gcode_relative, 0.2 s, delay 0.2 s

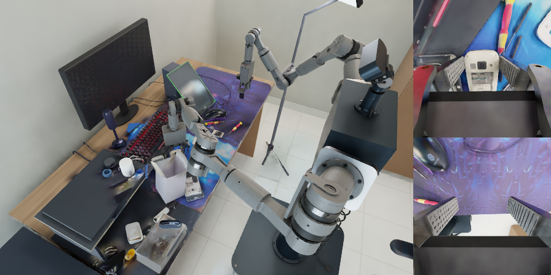R 453 -426 102, -1 -4 -100, -1 -100 4, 81. L 607 61 24, 10 -10 -99, -73 -68 0, 61. Camera 99 753 1010, 31 -62 -72, -89 -45 0

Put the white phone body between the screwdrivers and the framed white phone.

T2 G91 G1 X0.6 Y2.0 Z-0.6 A0.3 B-0.1 C-0.6 S54.9
